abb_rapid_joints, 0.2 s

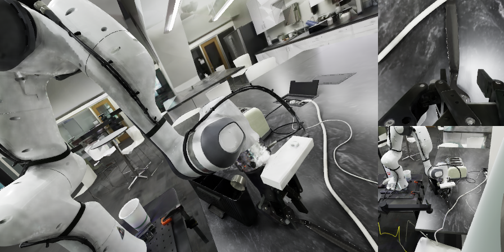R joints -7 25 -14 -137 -53 167 -75, 477 -181 51, 8 -33 -94, -96 -29 1, 47. Camera 326 -429 473, 13 94 -30, 84 -27 -48
MoveAbsJ [-6.6,24.7,-13.8,-137.0,-53.3,166.9,-75.1], vmax, fine, tool0;
g_MoveTo 46.6;

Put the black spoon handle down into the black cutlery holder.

MoveAbsJ [-7.0,25.2,-14.1,-136.3,-53.9,168.0,-75.9], vmax, fine, tool0;
g_MoveTo 46.5;
